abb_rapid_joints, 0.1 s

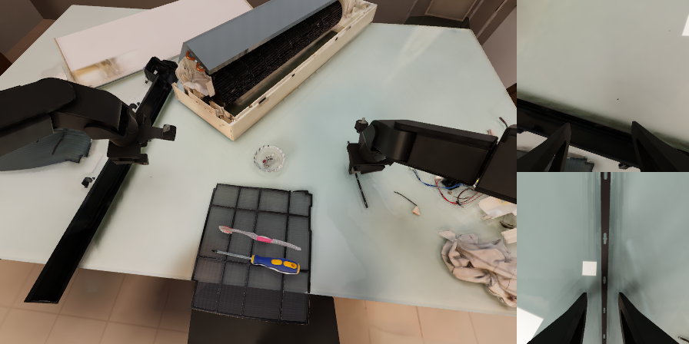R joints -50 38 84 -78 -83 -37 57, 550 -257 14, 1 1 -100, 4 -100 -1, 31. L joints 53 -53 -73 87 34 -45 -55, 544 305 116, 22 1 -98, -97 -5 -22, 60. Torso joints 20. Base. Camera 216 27 582, 50 0 -87, 0 -100 0
T_ROB_R: MoveAbsJ [-49.8,38.4,84.1,-77.7,-83.1,-36.9,57.0], vmax, fine, tool0;
T_ROB_R: g_MoveTo 30.6;
T_ROB_L: MoveAbsJ [52.9,-53.1,-72.7,87.5,34.2,-44.9,-55.0], vmax, fine, tool0;
T_ROB_L: g_MoveTo 59.6;
Set_torso [20.0];
Set_base [0.0,0.0,0.0];

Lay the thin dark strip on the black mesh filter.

T_ROB_R: MoveAbsJ [-49.6,38.2,84.1,-77.3,-83.1,-36.6,56.8], vmax, fine, tool0;
T_ROB_R: g_MoveTo 32.5;
T_ROB_L: g_MoveTo 60.1;
